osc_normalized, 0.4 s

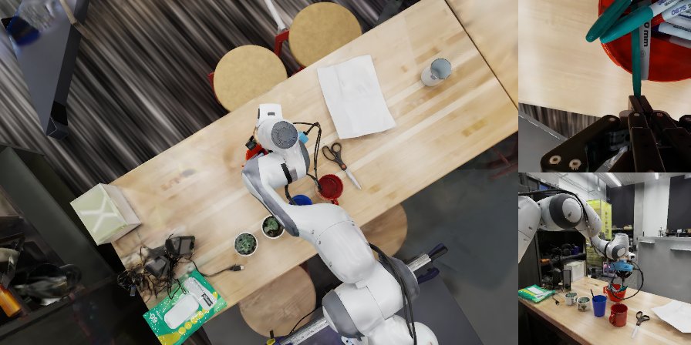R 751 -52 114, 27 6 -96, -21 98 0, 4. Camera 544 82 1439, 7 -5 -100, -55 -83 0

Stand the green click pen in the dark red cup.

[0.205, 0.051, 0.238, 0.000, 0.000, 0.000, 1.00]
